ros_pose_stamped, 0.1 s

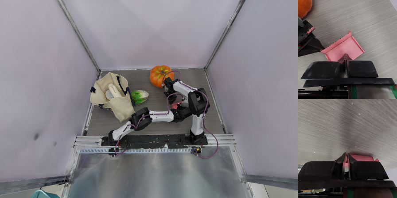R 318 -159 33, 6 3 -100, 40 -91 0, 8. L 250 -238 44, 78 -33 -53, -39 -92 0, 0. Camera -170 16 951, 50 2 -87, -1 -100 -3
right_pose: {position: {x: 0.3183, y: -0.1593, z: 0.0335}, orientation: {x: -0.978, y: -0.207, z: -0.033, w: 0.007}}
right_gripper: {position: 0.0082}
left_pose: {position: {x: 0.2497, y: -0.2376, z: 0.0444}, orientation: {x: 0.856, y: -0.172, z: 0.477, w: 0.096}}
left_gripper: {position: 0.0000}

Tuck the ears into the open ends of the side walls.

right_pose: {position: {x: 0.3173, y: -0.1578, z: 0.0325}, orientation: {x: -0.977, y: -0.211, z: -0.033, w: 0.008}}
right_gripper: {position: 0.0000}
left_pose: {position: {x: 0.2460, y: -0.2376, z: 0.0435}, orientation: {x: 0.858, y: -0.181, z: 0.471, w: 0.091}}
